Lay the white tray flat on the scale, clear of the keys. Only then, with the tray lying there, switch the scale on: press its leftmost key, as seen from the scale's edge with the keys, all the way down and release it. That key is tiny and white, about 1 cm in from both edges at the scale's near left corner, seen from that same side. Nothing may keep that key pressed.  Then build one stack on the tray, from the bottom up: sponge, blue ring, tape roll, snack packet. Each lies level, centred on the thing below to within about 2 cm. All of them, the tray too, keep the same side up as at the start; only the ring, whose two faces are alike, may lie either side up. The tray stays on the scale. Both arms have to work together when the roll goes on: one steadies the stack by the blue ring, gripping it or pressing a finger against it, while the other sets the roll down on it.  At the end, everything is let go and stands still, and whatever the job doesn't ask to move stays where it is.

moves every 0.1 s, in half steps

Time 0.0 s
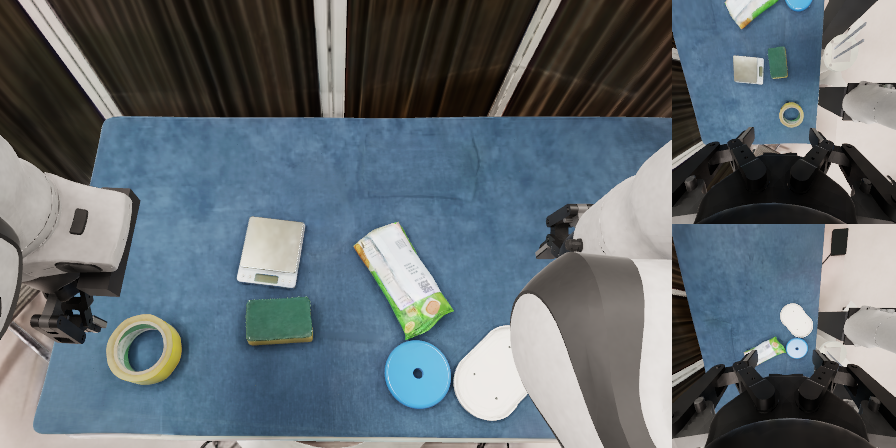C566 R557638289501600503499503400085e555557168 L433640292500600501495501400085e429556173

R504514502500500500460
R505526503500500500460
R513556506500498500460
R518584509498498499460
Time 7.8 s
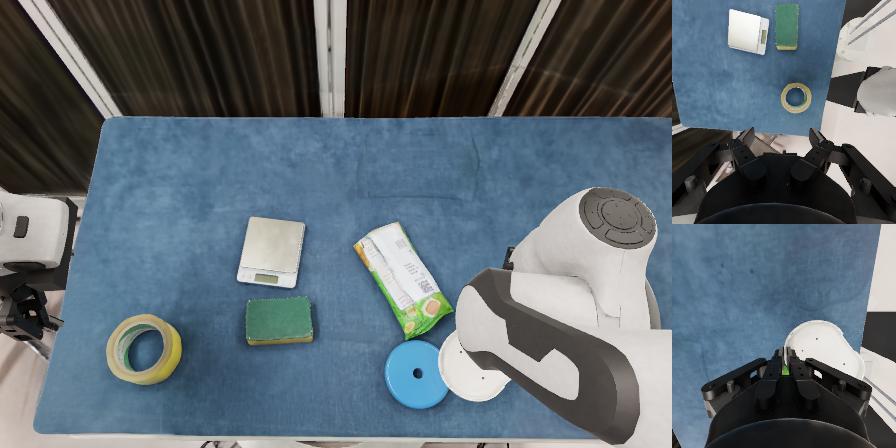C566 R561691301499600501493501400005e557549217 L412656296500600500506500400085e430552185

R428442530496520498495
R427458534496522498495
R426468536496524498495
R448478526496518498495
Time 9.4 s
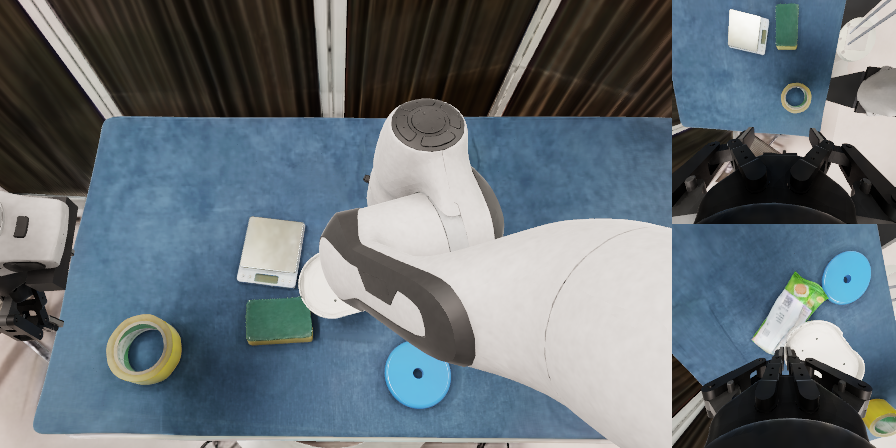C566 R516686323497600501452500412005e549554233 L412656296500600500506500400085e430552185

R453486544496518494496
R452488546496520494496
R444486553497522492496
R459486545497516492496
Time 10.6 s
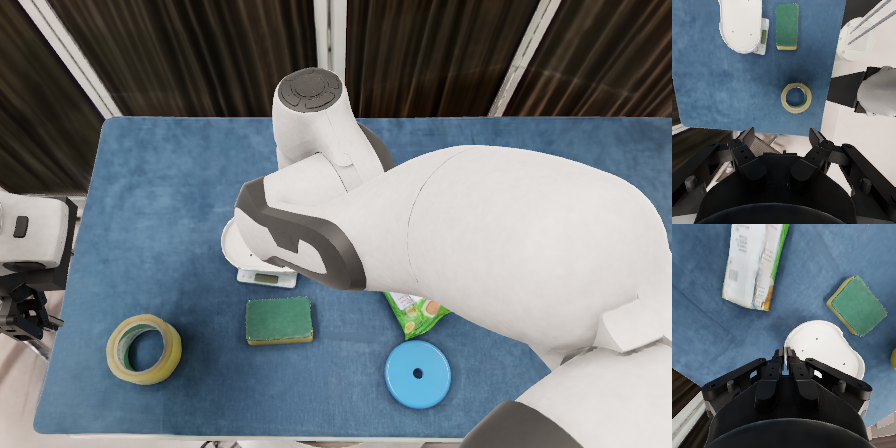C566 R487695337496600499429497429005e538566253 L412656296500600500506500400085e430552185

R501514536500506491496
R511512532502504490496
R518510528502502490496
R519506526502500490496
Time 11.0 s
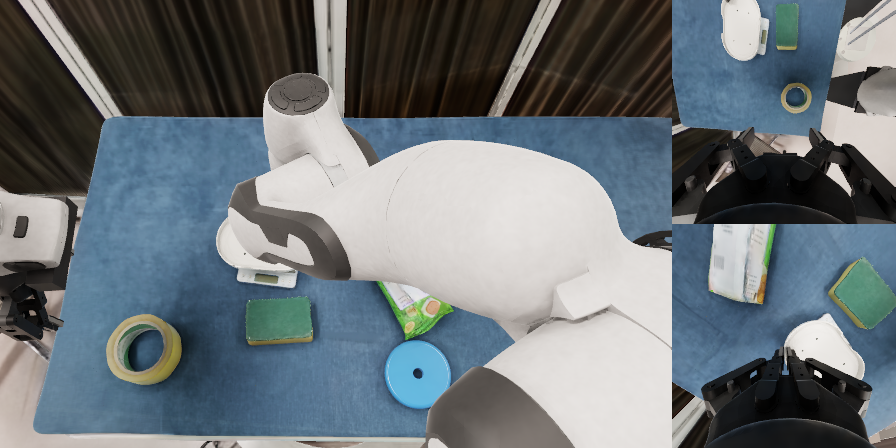C566 R485700339497600498427496431005e536570257 L412656296500600500506500400085e430552185

R519500526504500491496
R519492526506500492496
R521490525506500492496
R522490524506498492496
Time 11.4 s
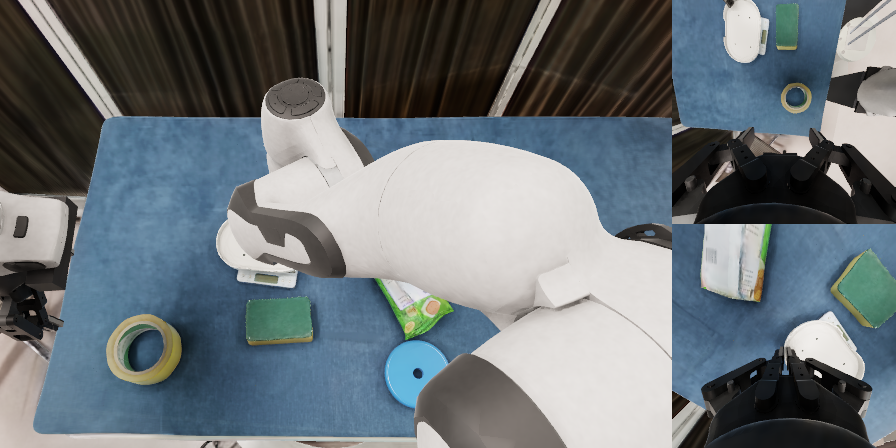C566 R484703339497600497427496432005e535572258 L412656296500600500506500400085e430552185

R525494523506498492496
R525492523506498492496
R525488523506498492496
R525484523506498492496
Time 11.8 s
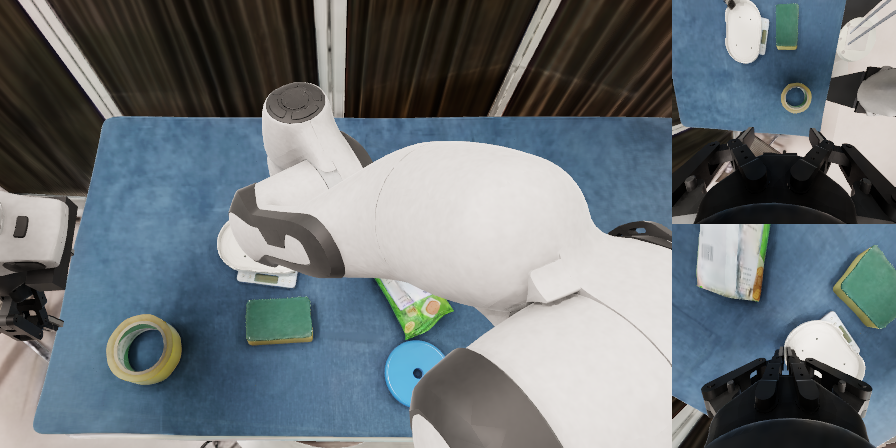C566 R484705339497600497427496432005e535573259 L412656296500600500506500400085e430552185

R523482522506498492496
R525482523505498494496
R522482519505498494496
R517486510
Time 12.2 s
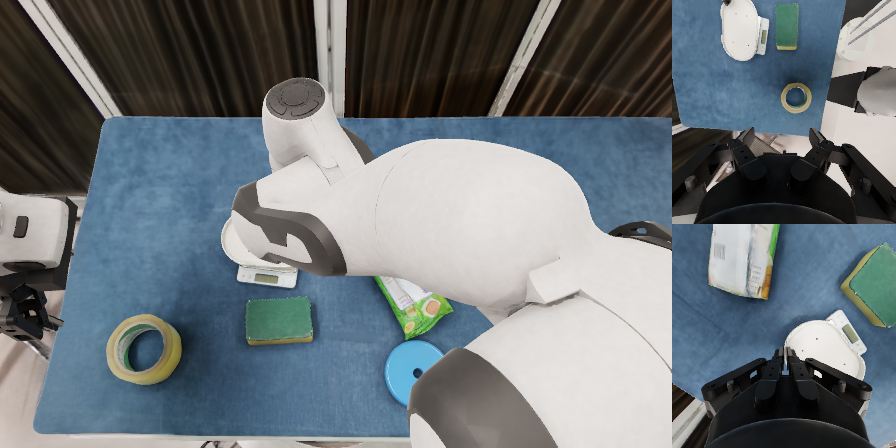C566 R486704342499600500427499431005e535573259 L412656296500600500506500400085e430552185

R512488503
R504490495
R502492492
R502494490
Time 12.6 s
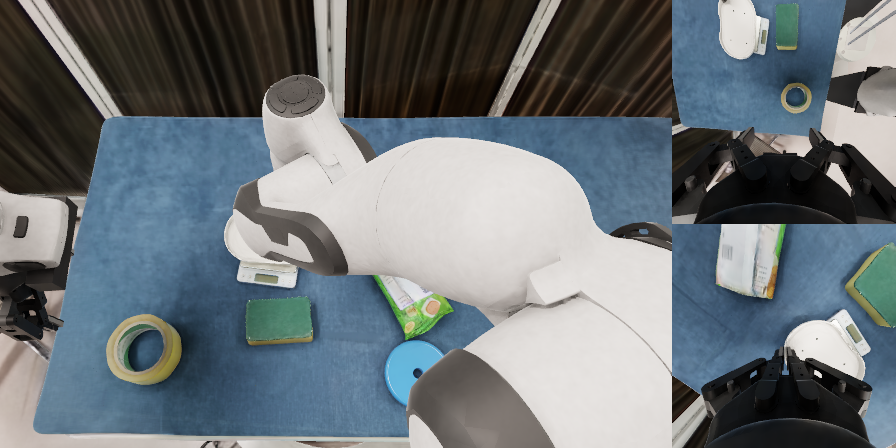C566 R487703343500600501428501431005e535572259 L412656296500600500506500400085e430552185

R502494492
R503496493
R503498495
R501500494
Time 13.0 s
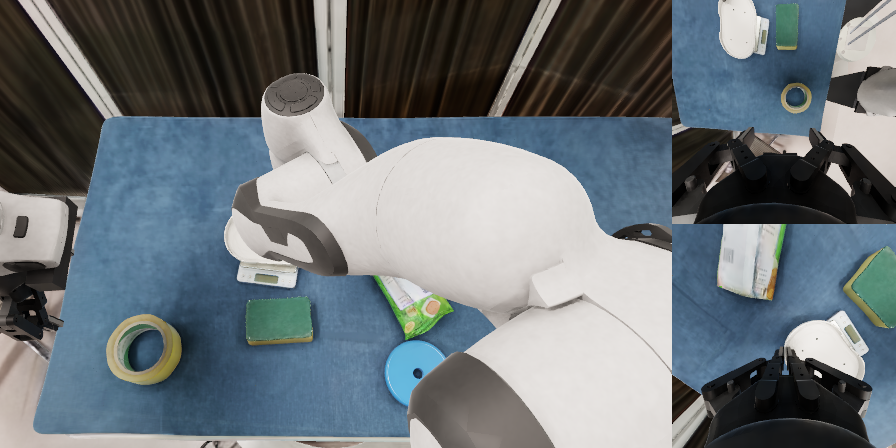C566 R487702342501600500428501431005e535572258 L412656296500600500506500400085e430552185

R501500494
R500500496
hold
hold
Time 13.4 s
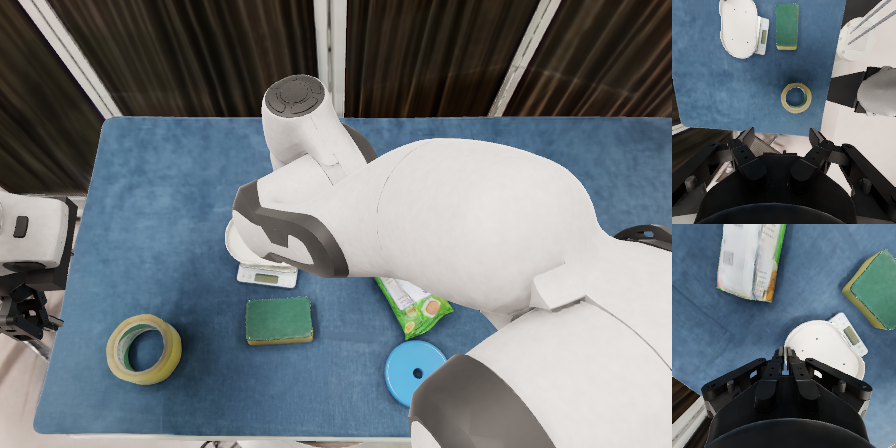C566 R487702342501600500428501431005e535572258 L412656296500600500506500400085e430552185

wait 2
R497504501
R497508501
R496514500
R495520502
R494522504
R493522506
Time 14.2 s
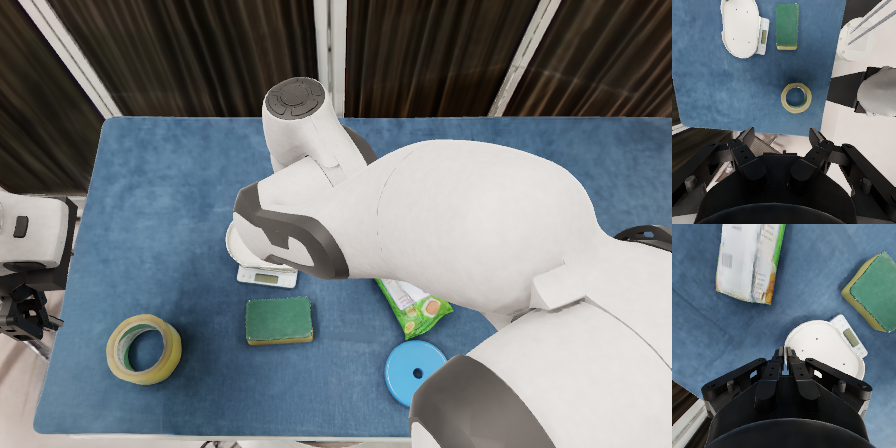C566 R488703341501600499427500431005e535572258 L412656296500600500506500400085e430552185

R492520507
R492520507
R492520507
R492520507
R492520507501500503519
R493518506499500502519
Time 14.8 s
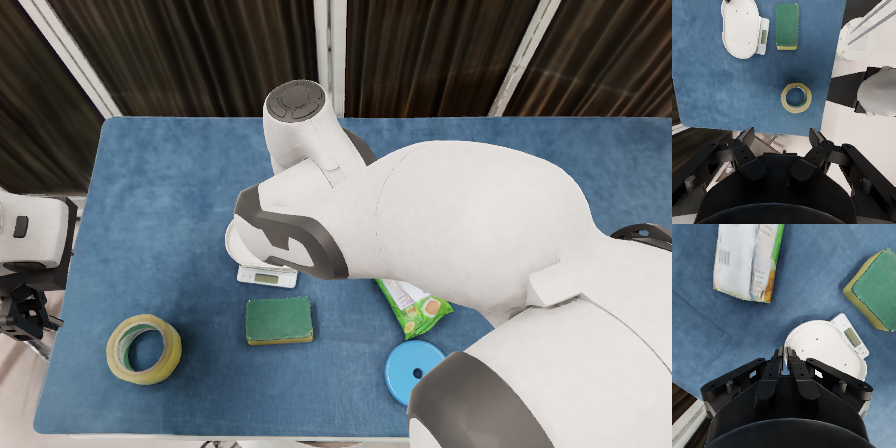C566 R487705341501600500427500431010e535572259 L412656296500600500506500400085e430552185

R495512506500500500518
R497502507500500500510
R498492510
R498490508
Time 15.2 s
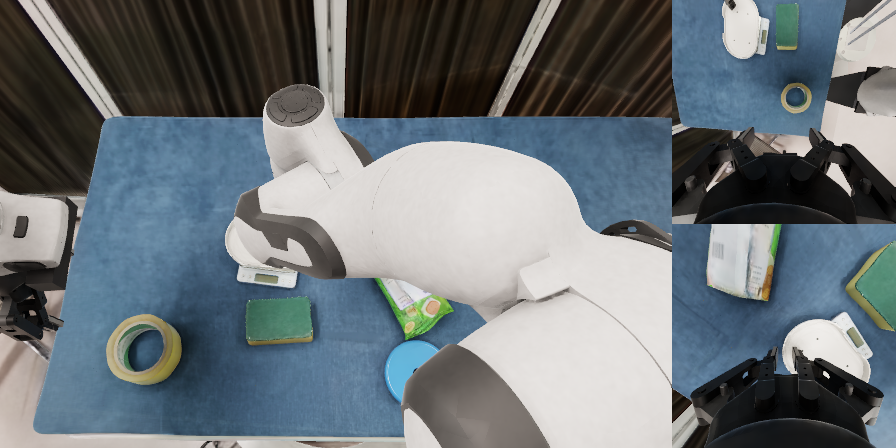C566 R487706341500600500428500431024e534574260 L412656296500600500506500400085e430552185

R500494504
hold
R504498497
R504500497
R504500497
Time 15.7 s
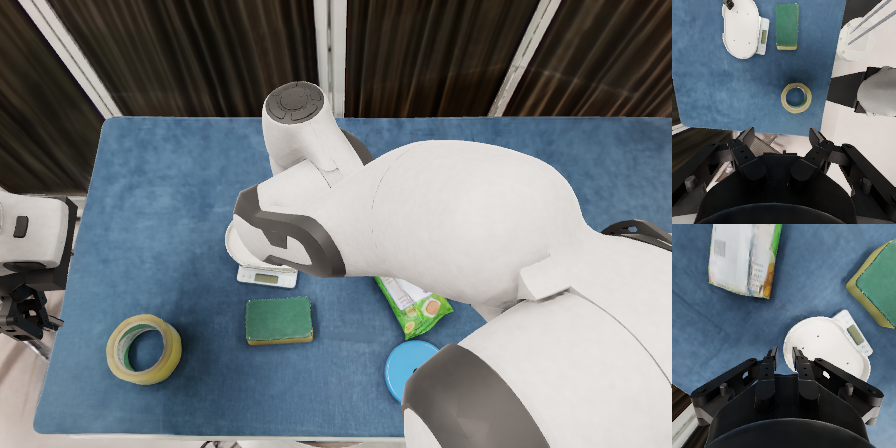C566 R486706342500600500427500431024e534574260 L412656296500600500506500400085e430552185

R504500497
R501492498
R501482498
R489458490500494500500
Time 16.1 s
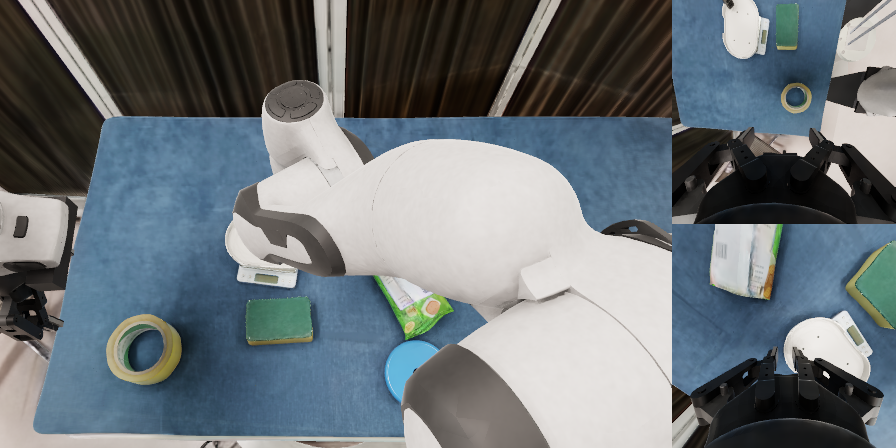C566 R486705342500600500427500431024e534573259 L412656296500600500506500400085e430552185

R476436480500490500500
R457430460500482500500
R441432443499474502500
R436442434499470502500
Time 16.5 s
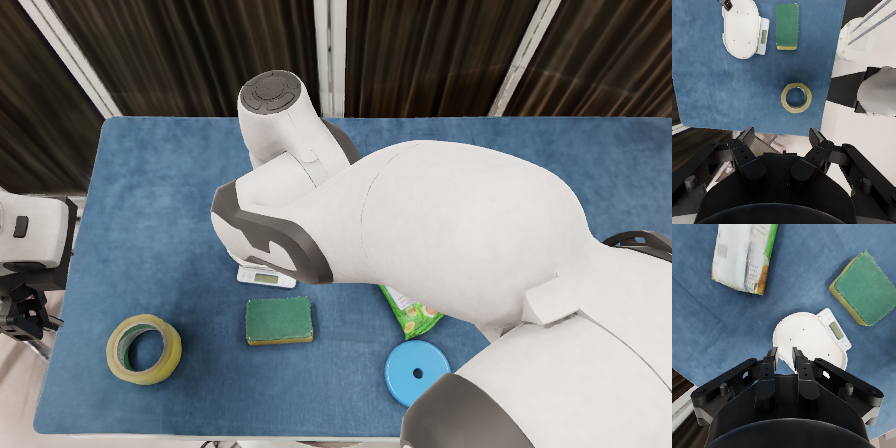C566 R479698339501600500432500427024e533571256 L412656296500600500506500400085e430552185

R435462427499468502476
R436478424500466500476
R439488423500464500479
R458492438500470500488
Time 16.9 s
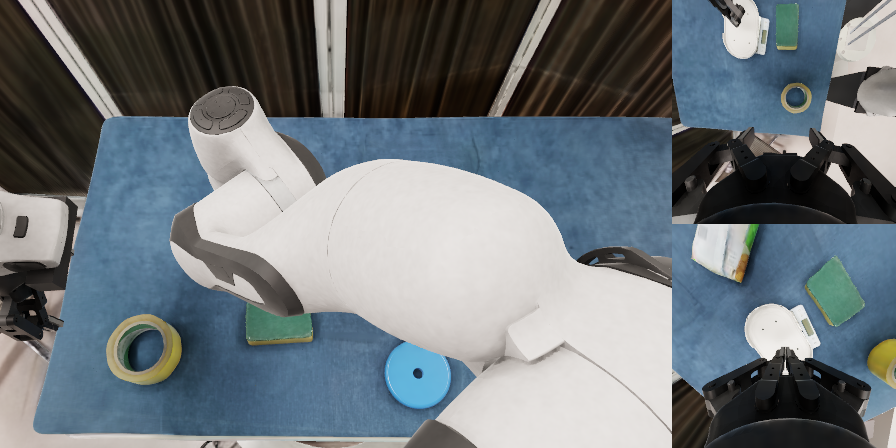C566 R467695330500600499443499418002e530569253 L412656296500600500506500400085e430552185

R465500444500472500500
R470504451503474499500
R471508453503476499500
R471510458502478501500
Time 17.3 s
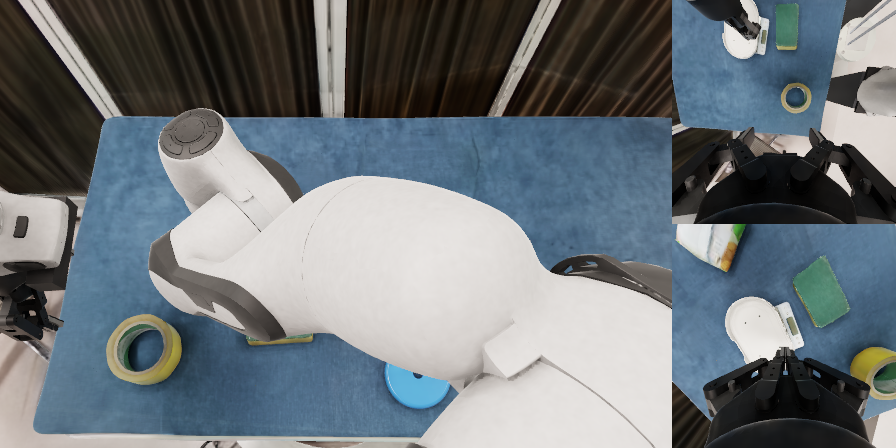C566 R461696323501600499452500412001e528569251 L412656296500600500506500400085e430552185

R474510466501480503499
R481514475503482504499
R486518482503486504499
R491520487503488504499
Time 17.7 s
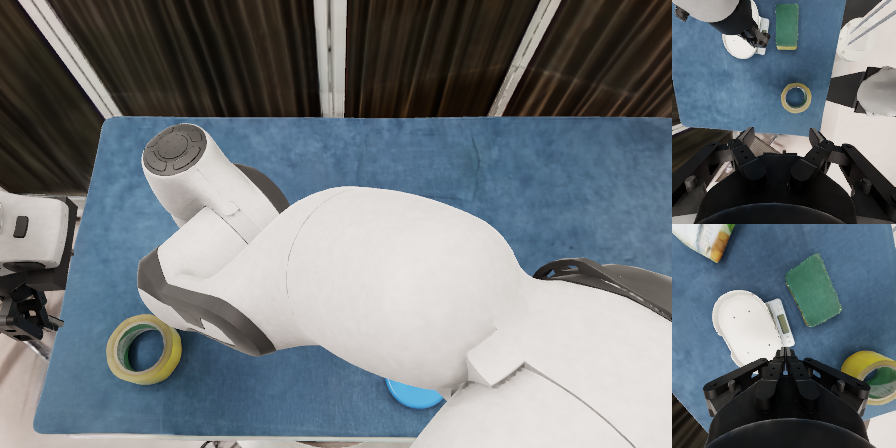C566 R458698320502600499457499410001e527569251 L412656296500600500506500400085e430552185

R491520487503488504499
R488518488503488504499
R488518488503488504499
R489514490503490504499
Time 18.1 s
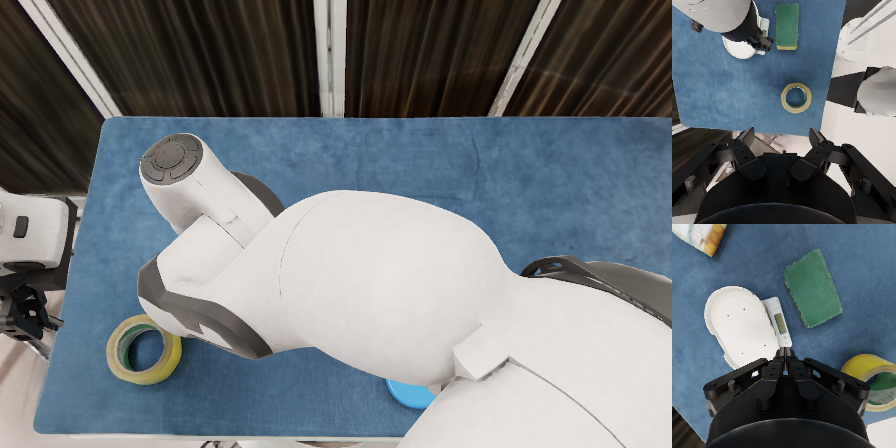C566 R457700318502600499459499409001e526570252 L412656296500600500506500400085e430552185

R493510492503492504499
R495508496503494504499
R496504498503494504499
R496504498503494504499
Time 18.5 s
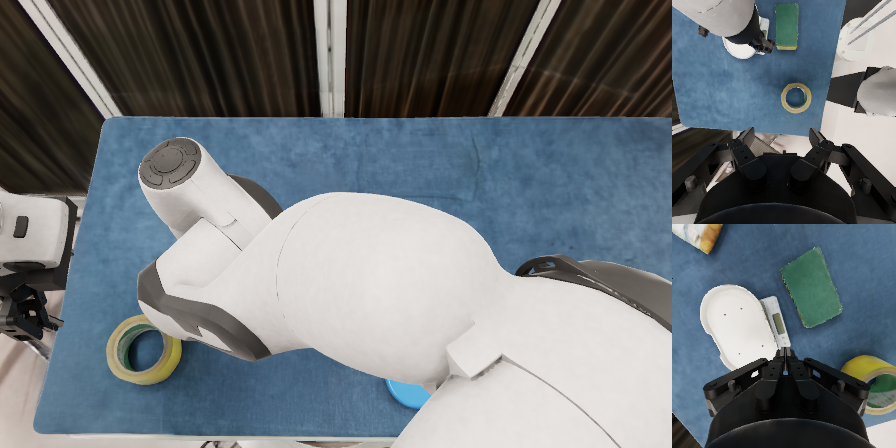C566 R457701318502600498460499408001e525571252 L412656296500600500506500400085e430552185

R496502498505494504499
R496502500505494504499
R497502496503494504499
R500502496
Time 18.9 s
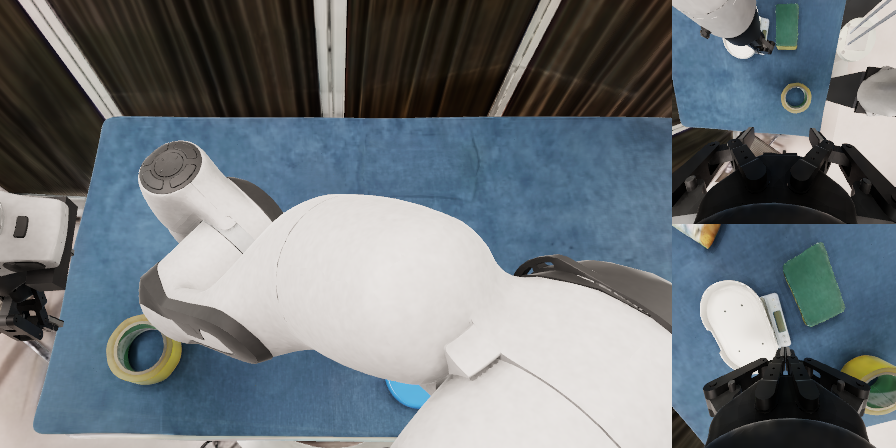C566 R456702318501600500462500408001e525571252 L412656296500600500506500400085e430552185

R502500496
R503498499
R504498500
R504496500
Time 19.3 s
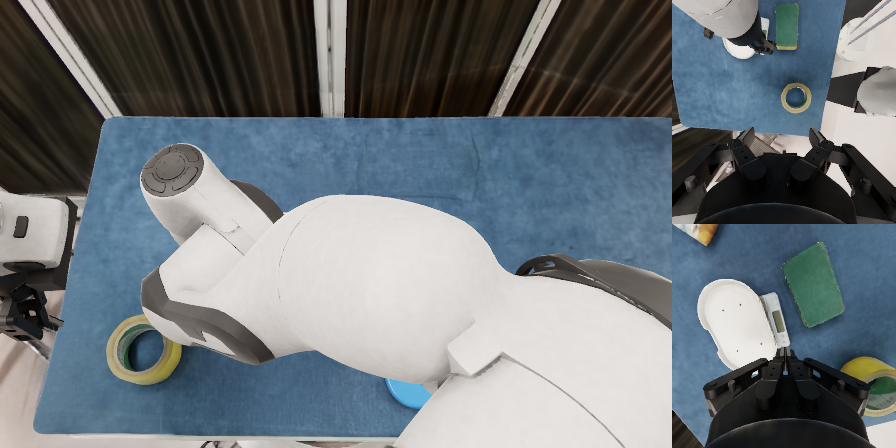C566 R456702318500600500463500407001e525571252 L412656296500600500506500400085e430552185

R503496499
R501496498
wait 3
R503496499
hold
hold
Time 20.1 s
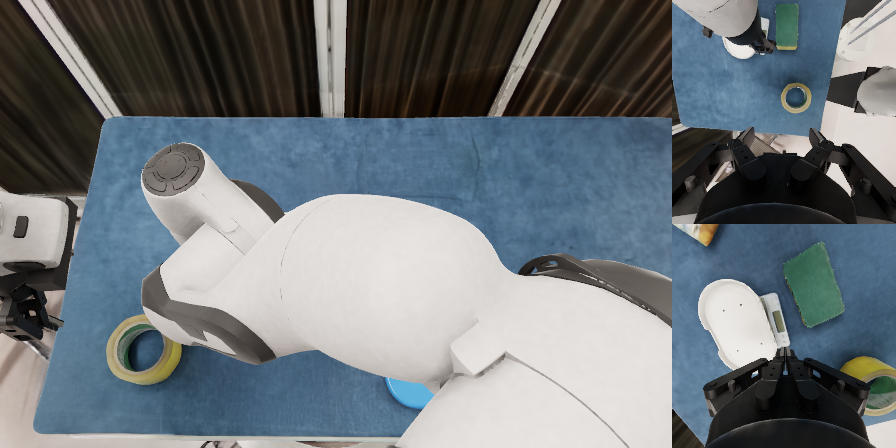C566 R456702318500600500463500407001e526571252 L412656296500600500506500400085e430552185

hold
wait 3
R502506501
R502510501
R500522500
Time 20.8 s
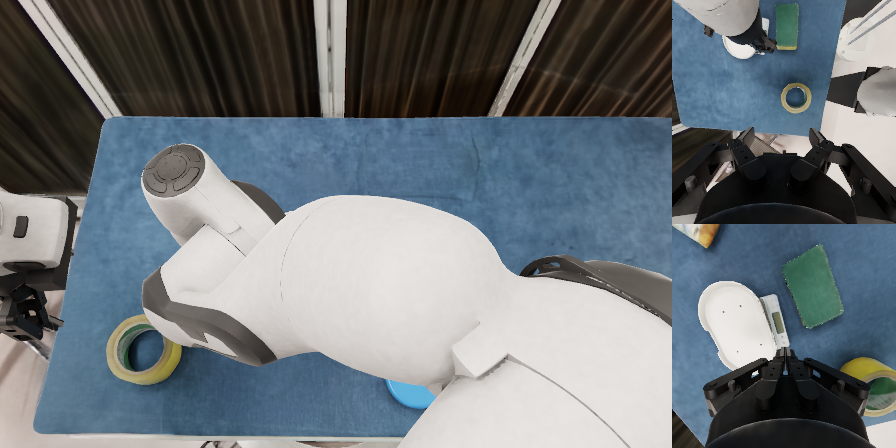C566 R456702317501600500463500407001e526570252 L412656296500600500506500400085e430552185

R500530500
R499530502
R497536505
R497536507
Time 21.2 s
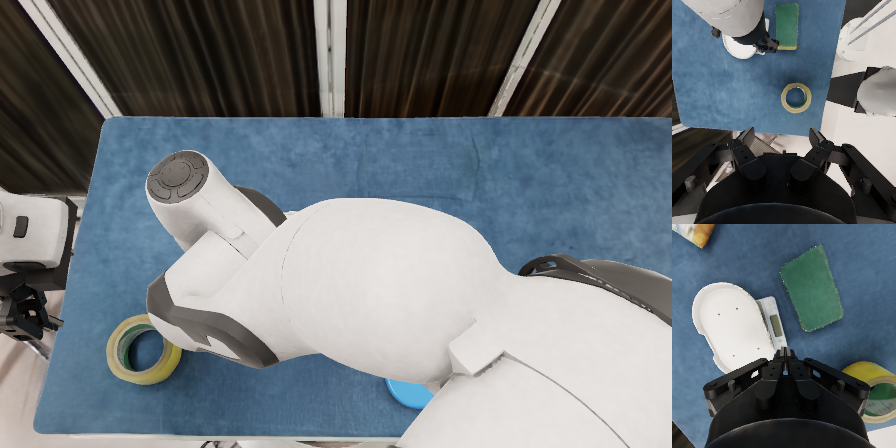C566 R457703316501600500463500407001e526571252 L412656296500600500506500400085e430552185

R494538508
R494532508
R493532510
R491532509
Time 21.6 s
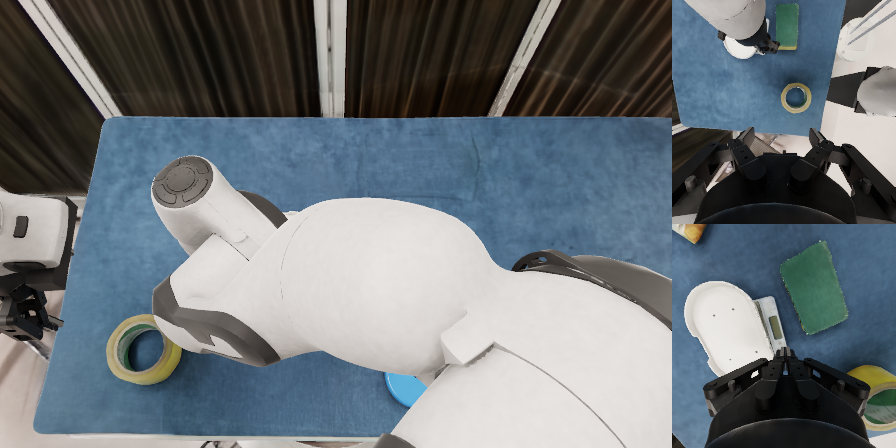C566 R457707316501600499463500407001e525572253 L412656296500600500506500400085e430552185

R491528509
R491526509
R491524509
R490520511
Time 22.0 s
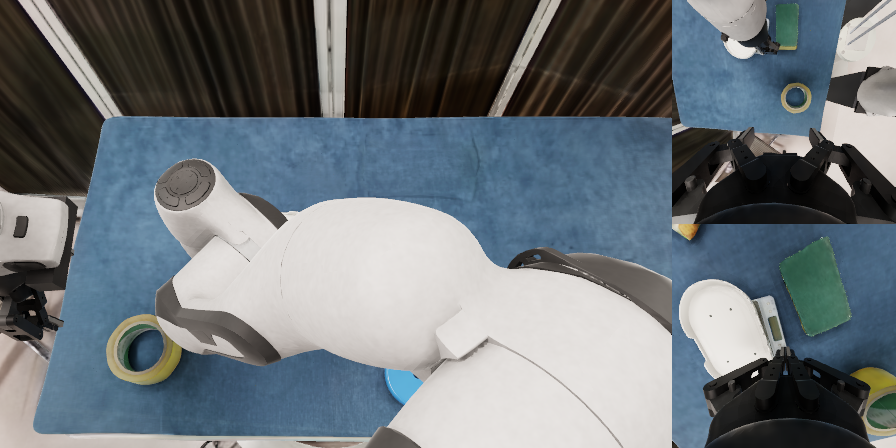C566 R457708316500600499464499407001e525573254 L412656296500600500506500400085e430552185

R490518511
R490518511
R490516511
R490516511
R491516509
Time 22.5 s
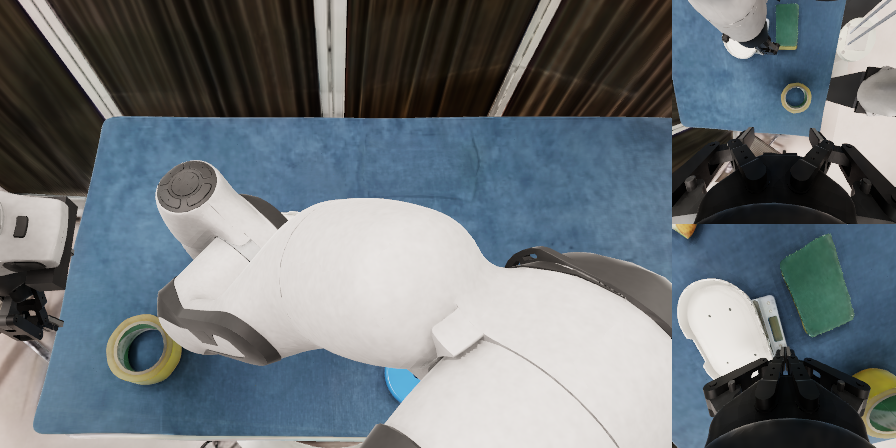C566 R457709316500600500463500407001e524573254 L412656296500600500506500400085e430552185

R489512508
R492510507
R493510506
R496510505
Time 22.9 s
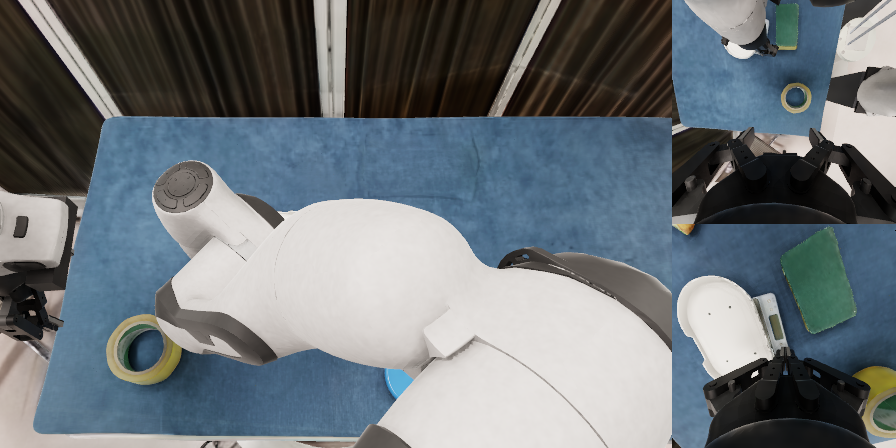C566 R456709317500600501462501407001e524574255 L412656296500600500506500400085e430552185

R497510501
R500510500
R500510500
R500508500
R500508500
R500508500
R500508500
R500508500
R500508500
R501504498
R499498497
R500470496
R501442494
R513416486496496503499
